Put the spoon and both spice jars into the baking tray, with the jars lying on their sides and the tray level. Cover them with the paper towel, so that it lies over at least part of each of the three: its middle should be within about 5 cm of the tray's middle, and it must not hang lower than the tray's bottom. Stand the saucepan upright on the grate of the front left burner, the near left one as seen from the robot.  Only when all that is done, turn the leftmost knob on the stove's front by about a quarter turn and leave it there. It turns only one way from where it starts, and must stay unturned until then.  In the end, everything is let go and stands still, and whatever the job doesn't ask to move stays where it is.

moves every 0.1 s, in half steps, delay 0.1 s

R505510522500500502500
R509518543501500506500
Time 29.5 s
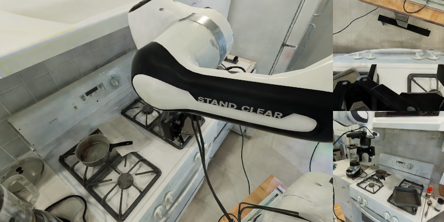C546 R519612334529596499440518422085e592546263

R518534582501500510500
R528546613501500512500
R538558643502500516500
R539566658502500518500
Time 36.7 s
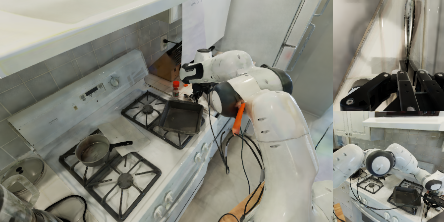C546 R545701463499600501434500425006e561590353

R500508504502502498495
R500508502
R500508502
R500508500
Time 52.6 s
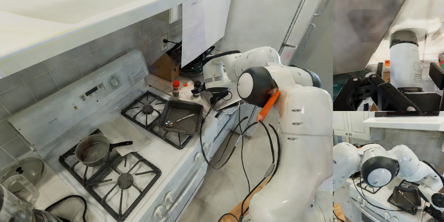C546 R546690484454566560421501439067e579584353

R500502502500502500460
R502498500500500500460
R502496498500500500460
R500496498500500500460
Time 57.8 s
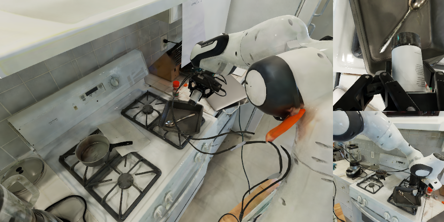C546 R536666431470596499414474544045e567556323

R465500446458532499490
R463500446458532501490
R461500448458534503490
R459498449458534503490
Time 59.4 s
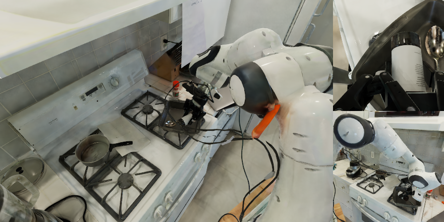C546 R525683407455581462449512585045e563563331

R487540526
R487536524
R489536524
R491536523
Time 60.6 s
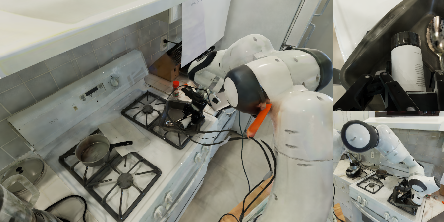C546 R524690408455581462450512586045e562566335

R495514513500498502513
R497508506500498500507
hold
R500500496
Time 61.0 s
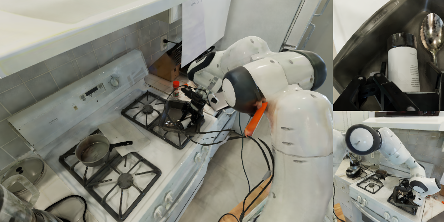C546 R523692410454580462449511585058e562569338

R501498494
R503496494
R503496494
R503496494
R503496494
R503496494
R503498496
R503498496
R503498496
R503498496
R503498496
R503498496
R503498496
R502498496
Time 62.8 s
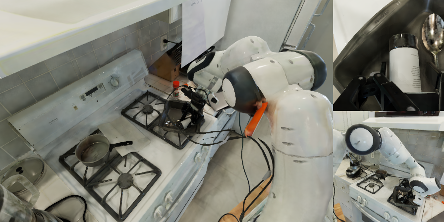C546 R523692410454580462448511585058e562568337

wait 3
R503478506
R507456509
R512426513
R514406514
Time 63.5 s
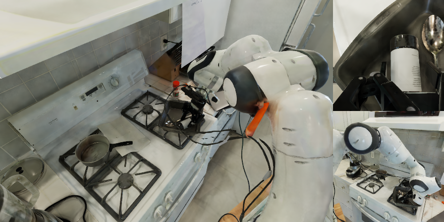C546 R524689410455581462449512585058e562567336

R514388516512490499500
R514380518525480493500
R508384519541468489500
R504392516553458486500
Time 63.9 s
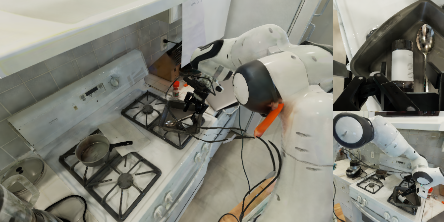C546 R528671413461585466442506582058e566560328

R497420529561452485500
R497444539565448484500
R493478561565446484500
R492502580564446482500
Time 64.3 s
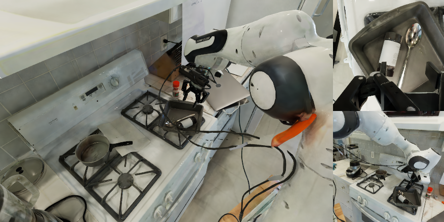C546 R527659419475596487425489565058e567553318

R490516596564444482500
R486522602564444480500
R483522607564442480500
R481522611564442480500
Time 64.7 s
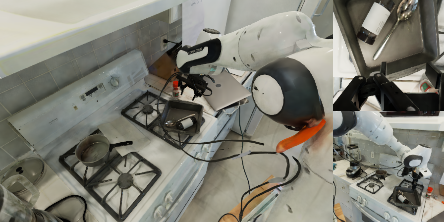C546 R526659430484598511411481542058e566552316

R480524613564442478500
R482524613564444478500
R479530611564444478500
R479536609564444476500
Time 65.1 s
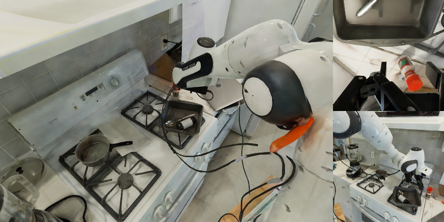C546 R523661448487590542402483506058e563555320

R482546599560448477507
R485554589556452479507
R487552572546460482509
R491546558537468485500
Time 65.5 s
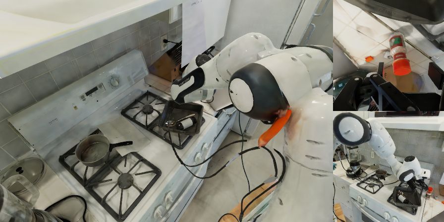C546 R521665458483578561402493482066e560560327

R493530543525480491500
R494514533515486494500
R493504527510492497500
R493500523506494497500
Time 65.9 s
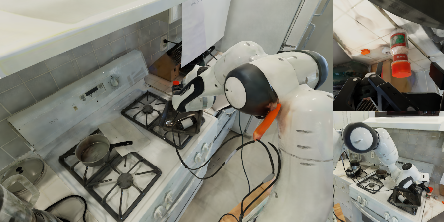C546 R520670461481571567404500472069e561565333

R495500523506496499500
R496502521504496500500
R498504520
R500508516
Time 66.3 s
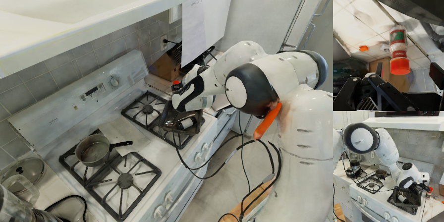C546 R520669463480570568404501471069e561566334

R499506512
R498504504
hold
hold
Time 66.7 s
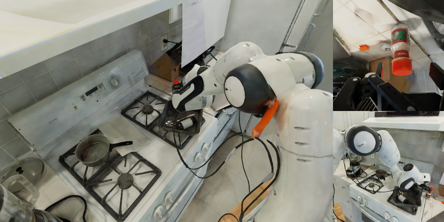C546 R520671464479570569405501470069e561567336

R500496496
R502498498
R502498496
R502498496
R502498496
R502498496
R502498496
R502498496
R502498496
R502498496
R502498496
R502498496
R502500496
R502500496
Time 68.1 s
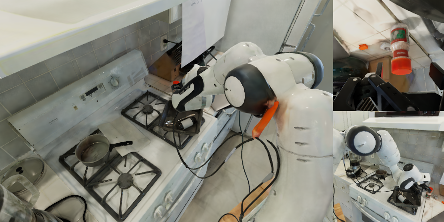C546 R519670464479570569405501470069e561567336

R502502496
R502502496
R502502496
hold
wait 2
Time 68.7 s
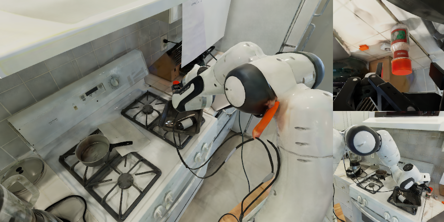C546 R520670464479570569404501470069e561567336

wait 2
R494514515
R487530528
R480550549
R472568570
R469568574
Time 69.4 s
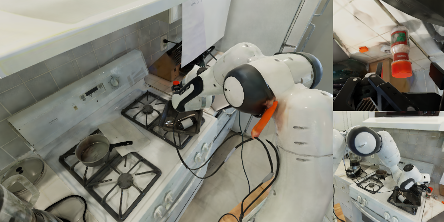C546 R519673466480571568405501470069e560570338

R469568578
R473562574
R476554569
R479546563
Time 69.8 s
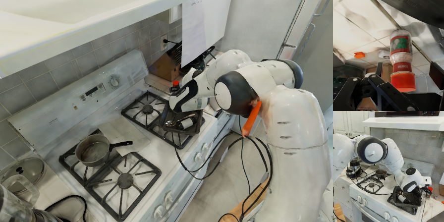C546 R516681472480571568405501470069e558577343

R483540557
R487530546
R491526541
R492524537
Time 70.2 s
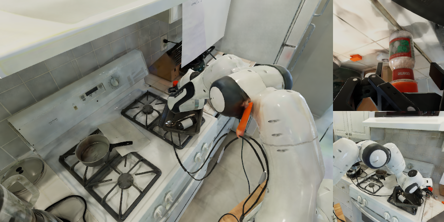C546 R514685476479570568405501470069e557582347

R492524537
R494526537
R494528537
R496528535
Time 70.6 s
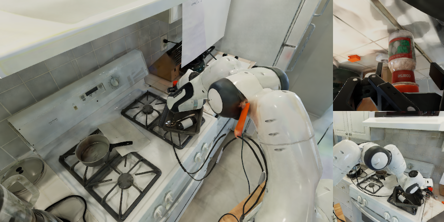C546 R513686478479570568405501470069e556584348

R496524531
R497518529
R499516524
R499514522
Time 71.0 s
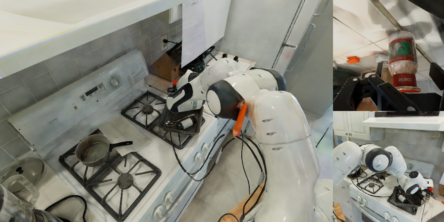C546 R513688479479570568405501469069e556587349

R500514520
R500514520
R500512518502502500460
R500510514502500500460
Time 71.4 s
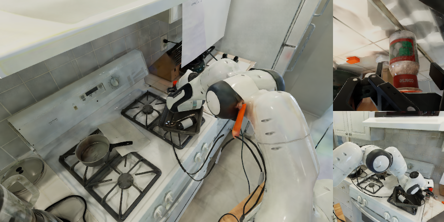C546 R513689481479570568405501470066e556588350

R499506508502500500460
R497500504500500500460
R498496500500500500460
R500496498500500500460
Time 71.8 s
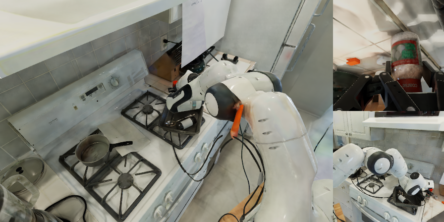C546 R513690482479570569405501470046e555590351

R500496498500500500460
R500496498500500500460
R500496498
R500496498
R500496498
R500496498
R500496498
R500496498
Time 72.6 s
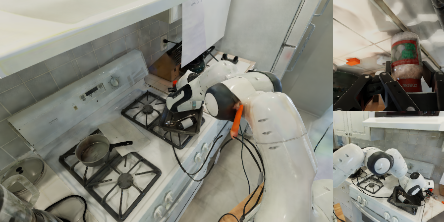C546 R513690482479570568404501471046e555590351

R500496498
R500496498
R500496498
R500496498
R502496498
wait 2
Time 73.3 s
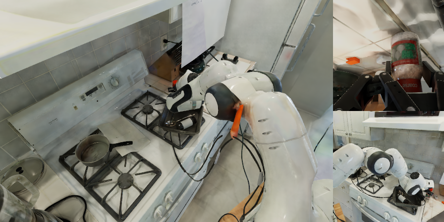C546 R513689483479570569404501470046e555590351

hold
R502502496
R502502496
R502502496
R502502496
R502502496
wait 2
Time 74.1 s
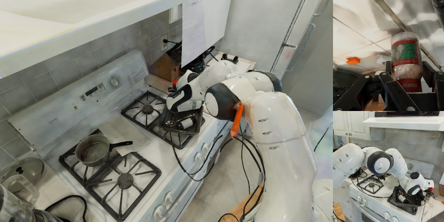C546 R513690482479570568404501470046e555590351

hold
hold
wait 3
R501472494
R503442488
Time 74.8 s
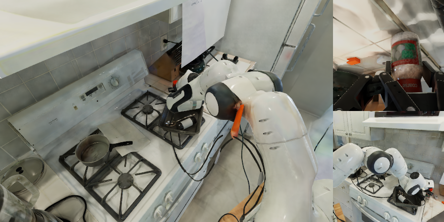C546 R513689482480570568404501470046e556588350

R512406464490506503490
R519382439481510506490
R524380416469518510490
R528386400462524515490
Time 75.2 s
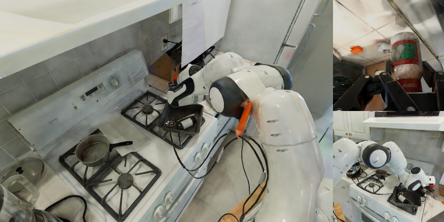C546 R514678479480572566404498473046e557580345

R522416399458528517490
R514444404456528519490
R504476417456530519490
R496498432458530519490
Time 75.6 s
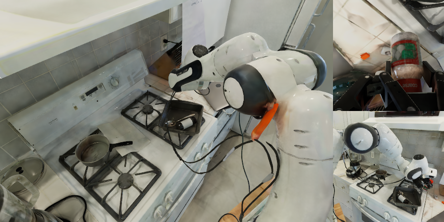C546 R518664466482584552402487488046e560565333

R489508443458530519490
R484510452460528521490
R479506456460528521490
R477500462460528521490
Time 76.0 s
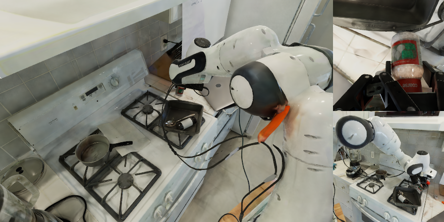C546 R519665454481593533403477509046e562561329

R476496467460530521490
R474494471460530523490
R475494473460530523490
R475494473460528523490
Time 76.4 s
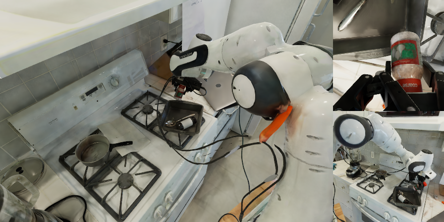C546 R518666446477596516408474530046e563561329

R473496473459528523490
R471496473459528525490
R469498476459530525490
R467500478461530525490
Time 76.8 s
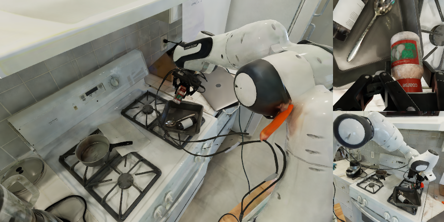C546 R517665438470595498416475549046e565561330

R465504480461530525490
R463504480459530525490
R463506480459530525490
R464504482459530525490
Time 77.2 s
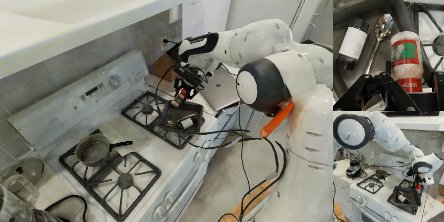C546 R516666431462591486426479564046e566561331

R465532490459528525490
R466560498461528525490
R469558512470522520490
R470572522480516517490
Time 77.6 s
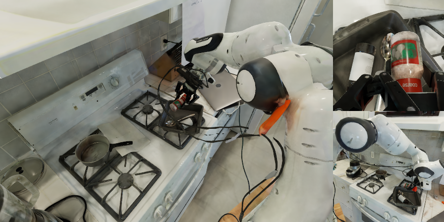C546 R515672424451583473438489578046e567564335

R469570528488510514490
R469564530492508513490
R470558532493508511490
R472548536497506510490
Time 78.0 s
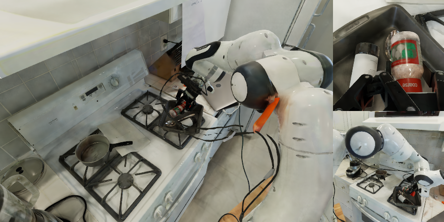C546 R515681423448580470441493581046e567568339

R474540537499506510490
R474534537501504512490
R474530537503504512490
R474528537505504511490
